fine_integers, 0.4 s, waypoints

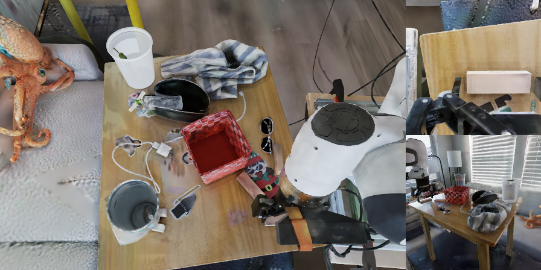R 292 237 14, -2 18 -98, 100 8 0, 87. Camera 461 357 649, 3 -45 -89, -100 -7 0
29168,23692,1406,-20337,-22112,-1777,8715

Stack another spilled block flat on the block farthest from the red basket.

30169,22705,6773,-19636,-22886,-1673,8747
